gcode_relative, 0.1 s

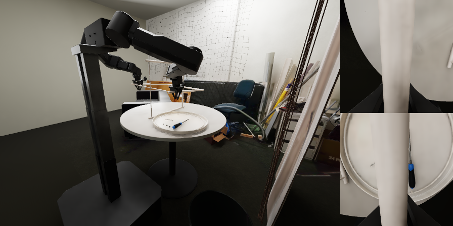R 381 -238 208, 9 3 -100, -1 -100 -3, 20. L 377 235 233, 9 2 -100, 1 -100 -2, 23. Camera -384 -854 409, 71 63 -31, 67 -75 0

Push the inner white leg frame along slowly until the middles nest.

T1 G91 G1 X0.1 Y-0.4 Z3.8 A-0.4 B-0.2 C-0.1 S19.4
T2 G91 G1 X-0.7 Y0.5 Z-5.4 A-0.5 B0.1 C0.2 S24.1
